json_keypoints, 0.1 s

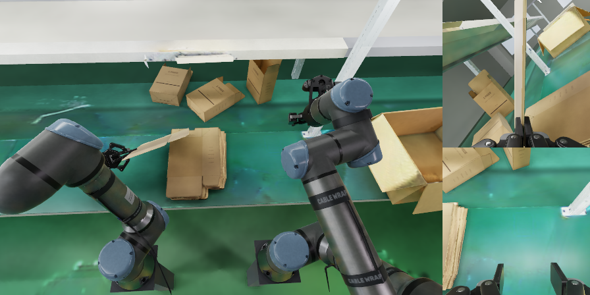R 369 -345 427, 46 1 -89, -1 -100 -1, 52. L 427 291 195, 37 -93 0, -69 -28 -67, 5. Camera -143 -39 1076, 54 -4 -84, -5 -100 1
{"right": {"points": [313.3, -345.3, 532.9, 369.4, -308.4, 427.0, 368.8, -380.8, 426.2]}, "left": {"points": [383.1, 403.1, 194.7, 418.5, 288.0, 186.9, 435.6, 294.8, 203.4]}}

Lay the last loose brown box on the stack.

{"right": {"points": [313.3, -345.4, 533.0, 369.4, -308.3, 427.1, 368.8, -381.0, 426.3]}, "left": {"points": [431.7, 324.1, 141.2, 458.4, 207.0, 132.4, 465.4, 208.9, 151.0]}}
